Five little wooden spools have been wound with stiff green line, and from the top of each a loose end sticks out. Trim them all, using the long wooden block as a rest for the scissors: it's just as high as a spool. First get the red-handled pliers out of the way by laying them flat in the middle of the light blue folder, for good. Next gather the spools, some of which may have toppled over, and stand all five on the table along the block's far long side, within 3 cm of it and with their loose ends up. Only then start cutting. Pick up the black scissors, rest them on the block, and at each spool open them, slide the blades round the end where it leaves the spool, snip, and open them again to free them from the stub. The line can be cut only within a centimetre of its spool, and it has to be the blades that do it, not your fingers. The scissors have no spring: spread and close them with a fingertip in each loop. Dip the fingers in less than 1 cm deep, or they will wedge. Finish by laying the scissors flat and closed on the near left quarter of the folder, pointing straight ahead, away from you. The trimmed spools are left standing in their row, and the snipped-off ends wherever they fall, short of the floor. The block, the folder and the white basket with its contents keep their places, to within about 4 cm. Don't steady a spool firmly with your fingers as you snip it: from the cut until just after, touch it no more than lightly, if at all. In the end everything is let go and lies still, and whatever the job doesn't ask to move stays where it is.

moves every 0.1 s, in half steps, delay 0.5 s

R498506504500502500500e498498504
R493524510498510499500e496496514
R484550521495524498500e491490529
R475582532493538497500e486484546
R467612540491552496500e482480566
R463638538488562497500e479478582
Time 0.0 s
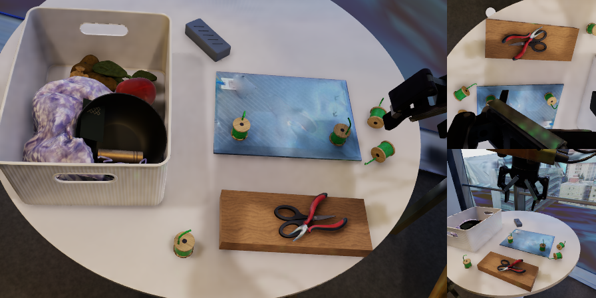C556 R579627345478597509403479491086e554542229

R464656528486572496500e478480593
R465668515486578498500e479482600
R465670500486580496500e483488602
R470666484488580497500e487492599
R474652471488578497500e491496594
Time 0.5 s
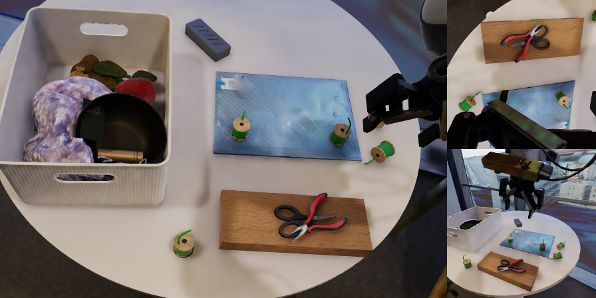C556 R574644350482598508403481517086e552540237

R477634463491572496500e493500584
R482612461493564497500e497502571
R485586465496552498500e499504556
R492556474498538499500e499504537
R498528486501524498500e498502519
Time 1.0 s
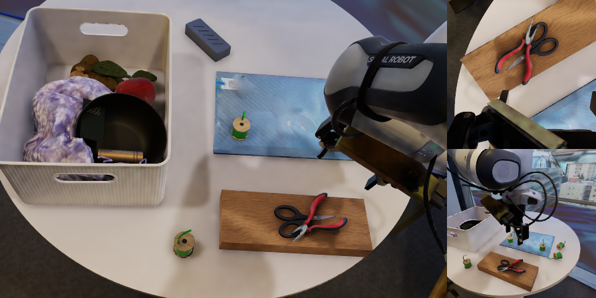C556 R567674349489599506422487561086e550538254

R502510496503514499500
R502500501503508499500
R502498501502506501500
hold
hold
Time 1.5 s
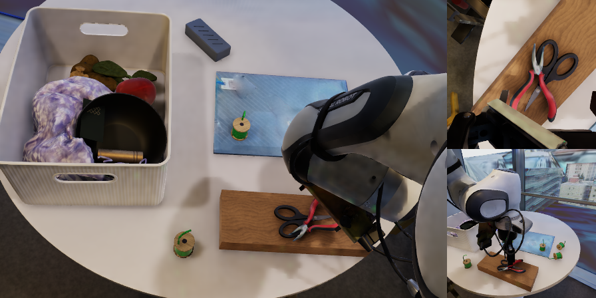C556 R565688343491600505439491579086e549539263

hold
hold
hold
hold
hold
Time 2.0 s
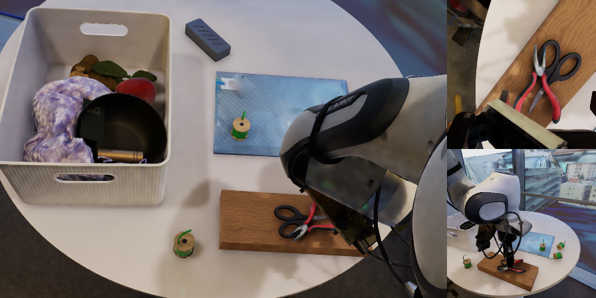C556 R565688343491600505441491580086e549539264

R498512499501500498467
R498526499501500498467
R496544500500502500468
R496562500499502502478
R495572502497500501486
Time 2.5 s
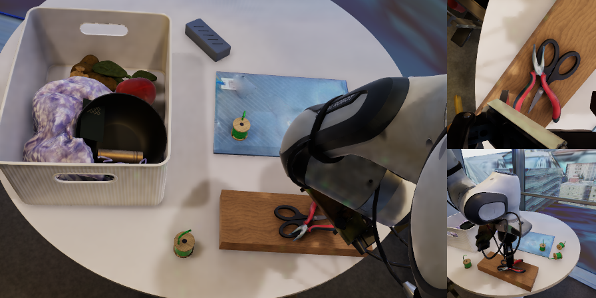C556 R565688343491599506442490581085e549539265

R494576504497496501495
R495566506
R495554511498494499500
R498536514
R497522516
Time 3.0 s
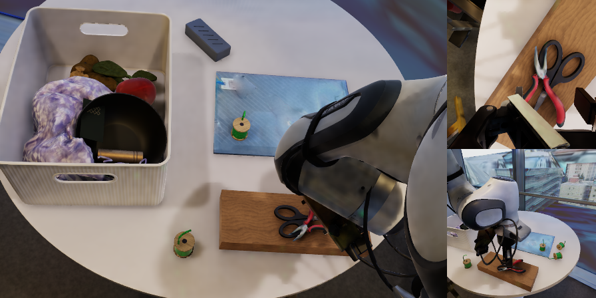C556 R565694343492599507445489583052e550540270

R495512515500494500500
R495506515500494500500
R496506514500494500500
R496506514500494500500
R498506510499494502460
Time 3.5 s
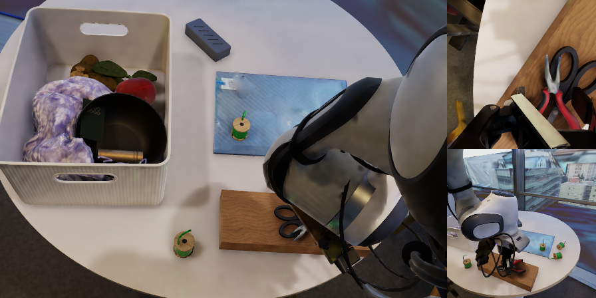C556 R565702342492600506445491583052e552542280

R501506507499496502460
R504504502499498502460
R503502499498500499460
R501500498498500499468
R498500495498500499474
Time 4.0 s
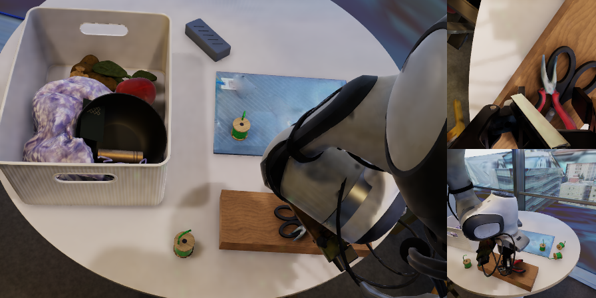C556 R564702343492599507444490582050e552543281

R498500495497500501474
R498500495497500501474
R498500495
R498500495
R498500495
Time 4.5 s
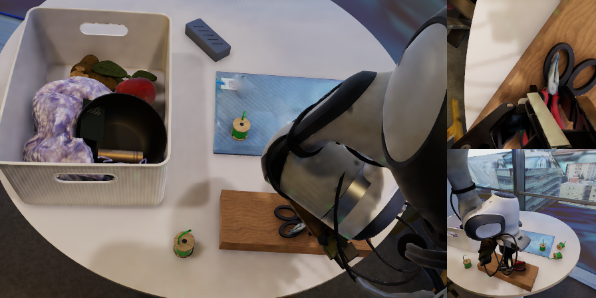C556 R564703344492599507443490582027e552543283

R498500495
R498480495
R498460495
R497436527500492500490
R497416562503482497490
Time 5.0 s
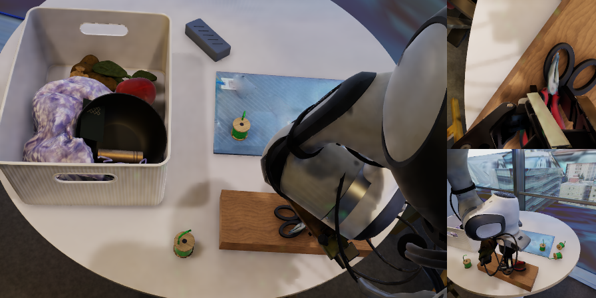C556 R564703344492600506443490581027e552543282

R496426592503474497490
R496446608503470497490
R495472609503468497490
R494490587501474498490
R491504590501472498490
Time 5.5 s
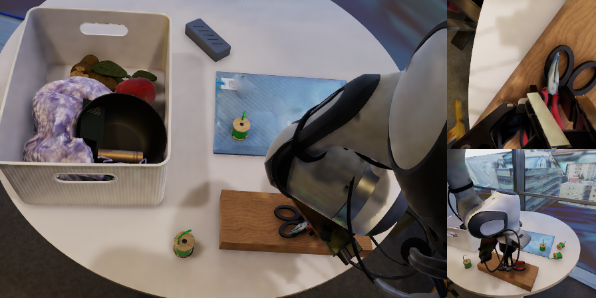C556 R564699345492600503440493579027e552542280

R490510596501468498490
R489508609501464498490
R490506592501470498490
R490506596501470498490
R490506601501468498490
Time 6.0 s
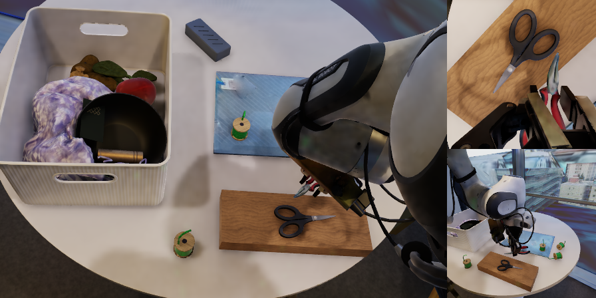C556 R564692360494600502428494569027e552543281

R488504611501464498490
R486504595503470499490
R487506599503470499490
R486510601501468498490
R484510609501464498490
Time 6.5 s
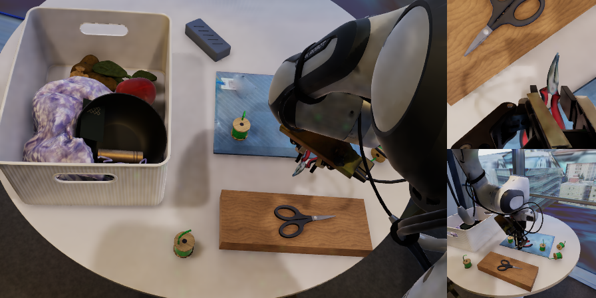C556 R564693376496600500416497554027e553548292

R484520615503464499490
R483530617503464499490
R484528589502474501490
R485538583502476501490
R484542576502478501490
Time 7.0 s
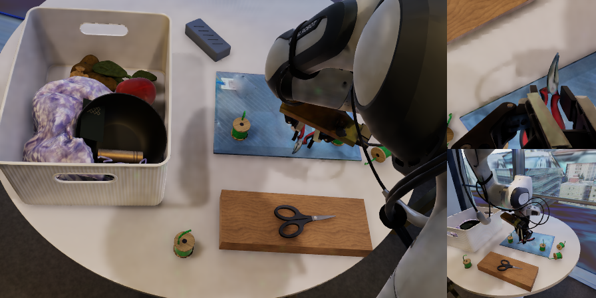C556 R563694389498600499409499541027e553553301

R485536568502480501490
R484538561504484502490
R483534554504486502490
R483530547504488502490
R483526543504488502490
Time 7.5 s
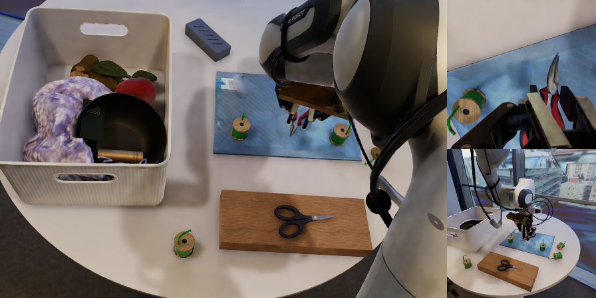C556 R563700403500600499404500528027e554561311

R483520538504490502490
R483514534504490502490
R484512532505492502490
R484510530505492502490
R484512530505492502490
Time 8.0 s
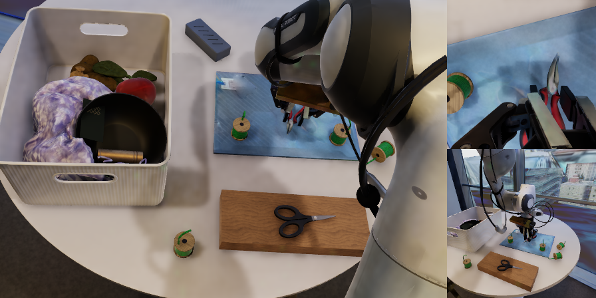C556 R563707409501600498403501523027e555568317

R484512530505492502490
R483508528505492502490
R483504528505492502490
R482500525505492502490
R483496523505492502490
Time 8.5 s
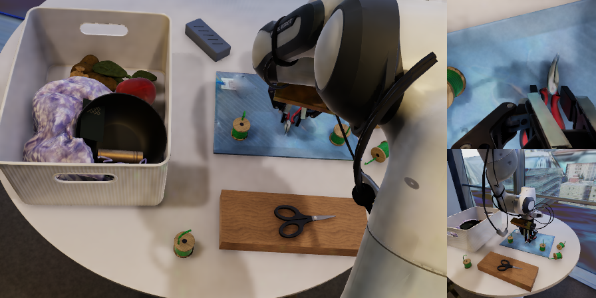C556 R563710411501600498402502521027e555572320

R484496521505494502490
R484496521505494504490
R486498518505496504490
R490500513
R492500508
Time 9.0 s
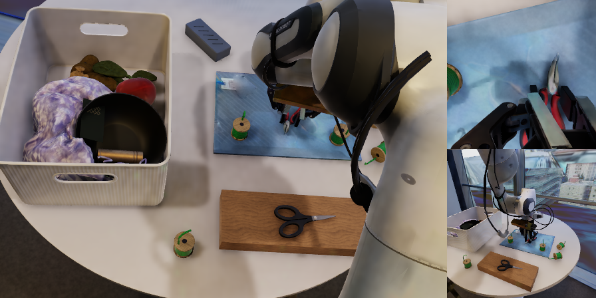C556 R563712412501600498402502520027e555573321

R496502505
R498500504
hold
hold
hold
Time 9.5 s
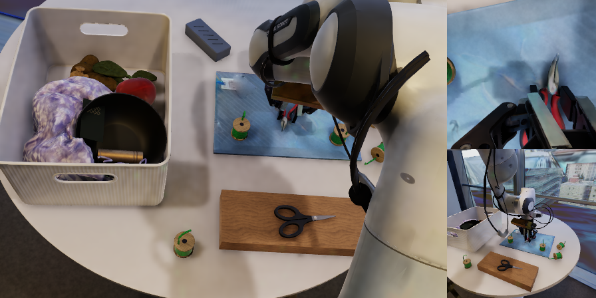C556 R561711414501600499402501517027e555573321

hold
hold
hold
hold
hold
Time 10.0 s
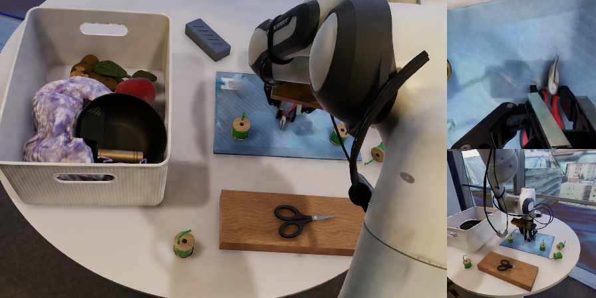C556 R561711414500600500402500518027e555574321

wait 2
R499504497
R499510497
R499508497500500500526
R499508497500500500526
R499504497500500500526
R499504497500500500519
R501502498500500500510
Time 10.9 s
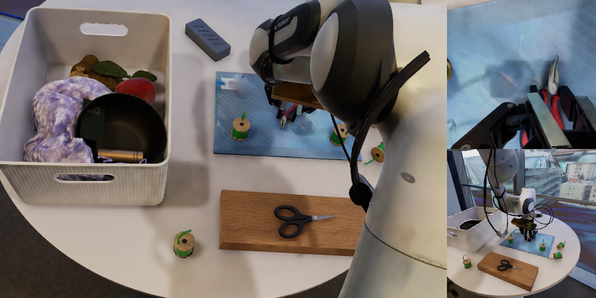C556 R561711414500600500402500518027e555574321

hold
hold
hold
hold
hold
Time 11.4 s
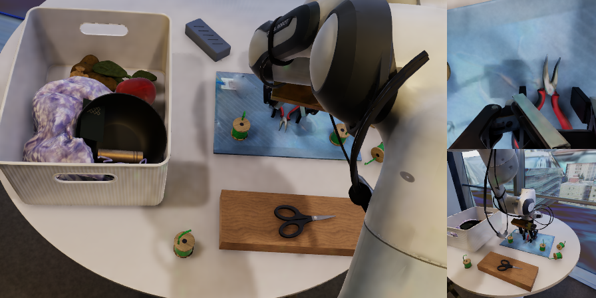C556 R561712414499600500402499518053e555574321

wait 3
R500480500
R500458500
R500414500
R499372497
R499340488
R497322477
R478338442494500499513
R457360411494500499513
R443410387494500499511
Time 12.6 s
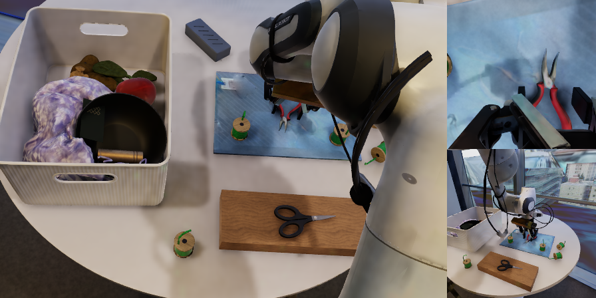C556 R561706417500600503402499518052e555571319

R438450378492502499500
R439476377492504499500
R455488404495506498500
R456488412498506499500
R457486415501506498500
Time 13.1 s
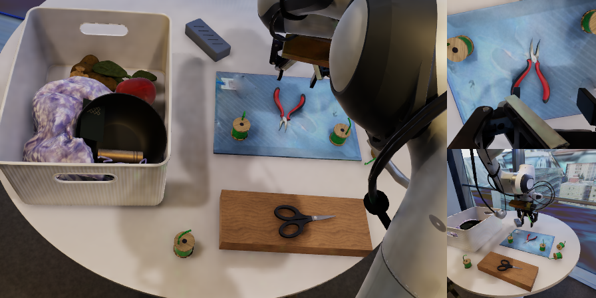C556 R556679411499600503401499516065e552557306

R450486410501506498500
R457484424501506498500
R455482423503506499500
R454482421503508499500
R449484412503508499500
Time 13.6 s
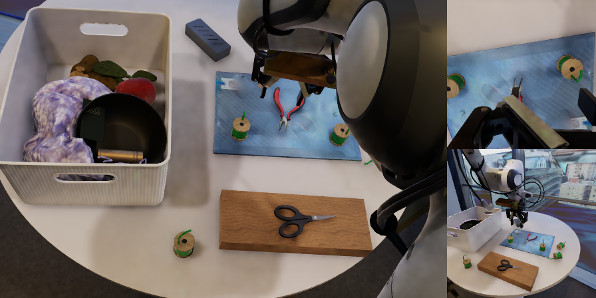C556 R548679396499600499401499515065e549550296

R456484426503506499500
R455482425503506499500
R454482422503506499500
R448482416503506499500
R457484429503506499500
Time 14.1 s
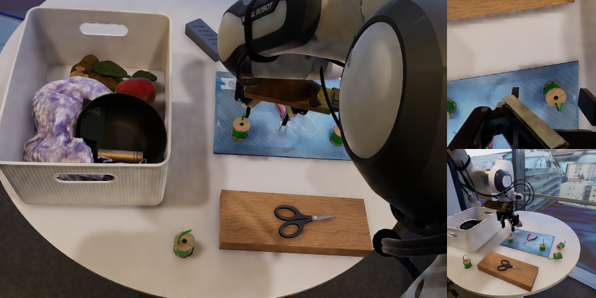C556 R539679383499600499401499516065e547545287

R456482428503506499500
R455482425503508499500
R447484417503508499500
R457484430503506499500
R455488430503506499500
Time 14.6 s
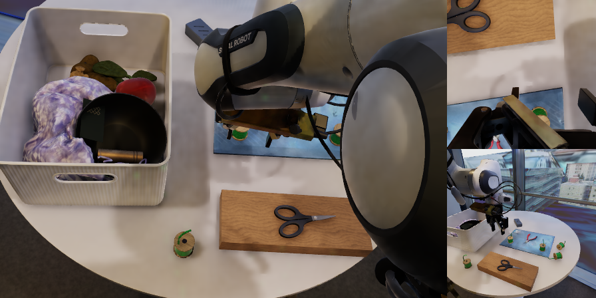C556 R530679370499600499401499515065e545542278

R454492427503506499500
R450496421504506500500
R459496436504506500500
R460510436504506500500
R461522439504506500500
